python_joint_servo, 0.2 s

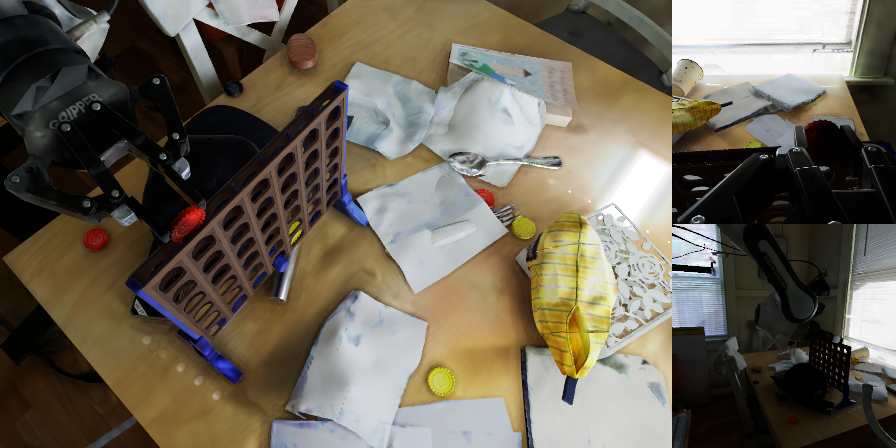R joints 32 8 -18 -133 -153 146 -15, 648 119 263, 95 -4 -31, -4 -100 0, 30. Camera 838 71 548, -28 36 -89, 78 62 1
arm.servo_j([0.560, 0.143, -0.322, -2.316, -2.674, 2.556, -0.254])
arm.gripper.move(0.030)

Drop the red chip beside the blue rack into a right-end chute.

arm.servo_j([0.560, 0.143, -0.322, -2.316, -2.674, 2.556, -0.253])
arm.gripper.move(0.044)
